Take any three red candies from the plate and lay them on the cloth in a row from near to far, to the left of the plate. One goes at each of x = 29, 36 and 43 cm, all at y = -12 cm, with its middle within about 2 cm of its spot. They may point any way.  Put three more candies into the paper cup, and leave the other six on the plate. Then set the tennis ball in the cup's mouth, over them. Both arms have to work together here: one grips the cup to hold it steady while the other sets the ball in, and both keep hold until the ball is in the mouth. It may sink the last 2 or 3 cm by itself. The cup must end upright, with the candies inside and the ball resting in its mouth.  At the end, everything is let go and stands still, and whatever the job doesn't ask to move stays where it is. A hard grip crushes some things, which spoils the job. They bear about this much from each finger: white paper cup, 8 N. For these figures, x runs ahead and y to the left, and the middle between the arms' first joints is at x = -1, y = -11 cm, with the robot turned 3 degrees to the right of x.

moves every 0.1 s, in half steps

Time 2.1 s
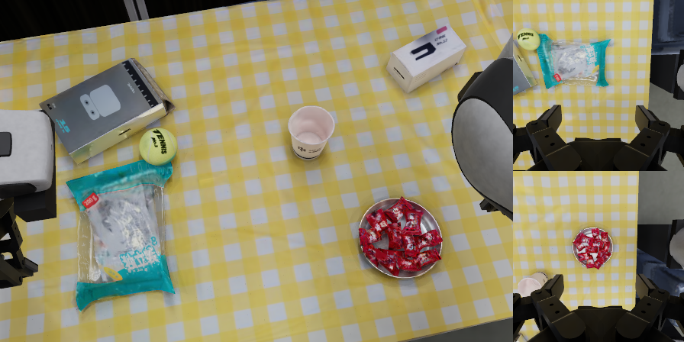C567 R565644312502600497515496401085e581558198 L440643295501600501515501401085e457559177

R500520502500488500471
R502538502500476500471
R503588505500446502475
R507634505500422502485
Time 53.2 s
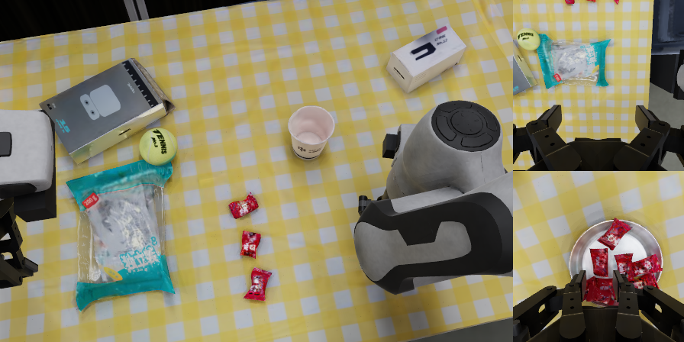C567 R556707316500600499599500485033e571553252 L440643295501600501515501401085e457559177

R499528528
R494522519
R491518515
R490516512
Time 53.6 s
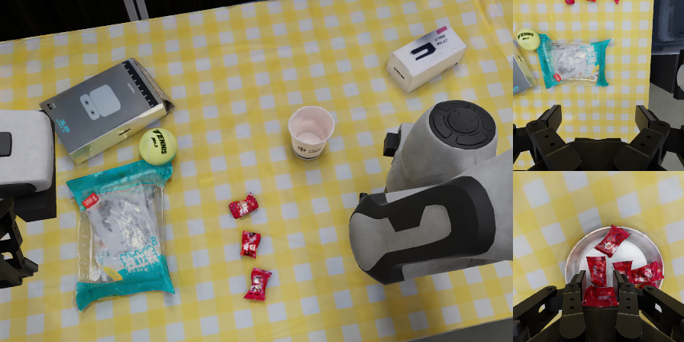C567 R557710318500600499599499484033e568554257 L440643295501600501515501401085e457559177

R490516512
R490518512
R491520513
R493522513
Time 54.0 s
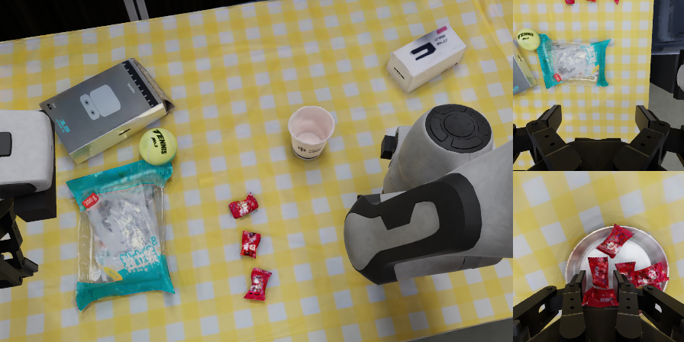C567 R556712317500600499599500484033e567555259 L440643295501600501515501401085e457559177

R495522513
R497522514
R498520512
R500520508
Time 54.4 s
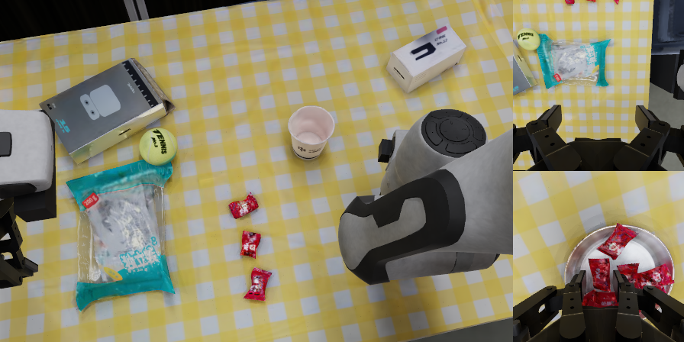C567 R556715317500600499599500484033e565556261 L440643295501600501515501401085e457559177

R499514508
R498510510
R498506512
R498504512
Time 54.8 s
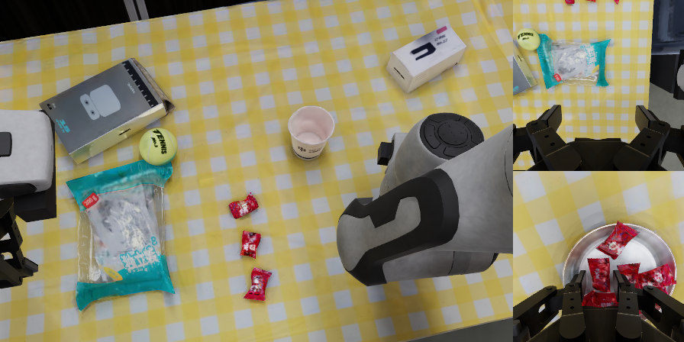C567 R556716317500600499599499484033e565557263 L440643295501600501515501401085e457559177

R500504512
R500504512
R500504510
R499504508
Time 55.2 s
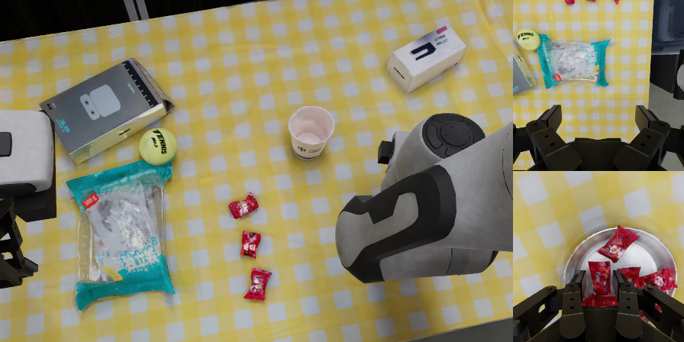C567 R556716318500600500599500485033e565557263 L440643295501600501515501401085e457559177

R499502504
hold
hold
hold
hold
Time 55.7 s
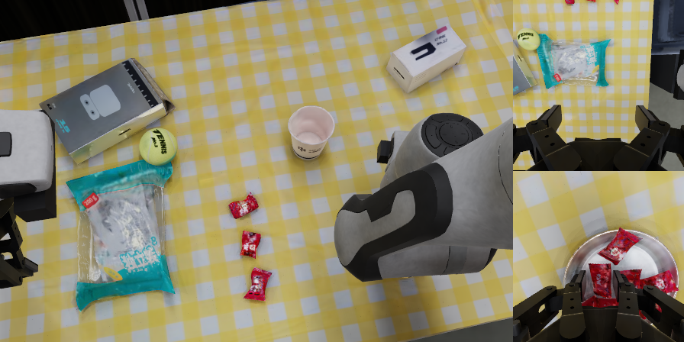C567 R556716318500600500599500485033e564557264 L440643295501600501515501401085e457559177

R500498500500502500467
R500498500500502500467
R500498500500502500471
R500498500500500500481
